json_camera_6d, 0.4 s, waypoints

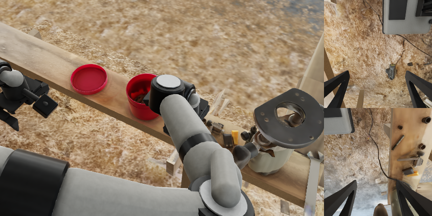R 63 63 903, 7 60 80, 52 -70 48, 64. L -348 18 937, -1 63 78, -49 68 -55, 89. Camera 921, 0 -58 -82
{"right": {"position": [0.063, 0.063, 0.903], "rotation": [-0.850, -0.381, 0.365, 0.522, -0.702, 0.484], "gripper": 0.064}, "left": {"position": [-0.348, 0.018, 0.937], "rotation": [0.871, 0.386, -0.304, -0.491, 0.677, -0.549], "gripper": 0.089}}

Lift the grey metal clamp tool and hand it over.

{"right": {"position": [0.146, 0.008, 0.985], "rotation": [-0.832, -0.354, 0.428, 0.541, -0.689, 0.482], "gripper": 0.058}, "left": {"position": [-0.348, 0.018, 0.937], "rotation": [0.871, 0.386, -0.304, -0.491, 0.677, -0.549], "gripper": 0.089}}
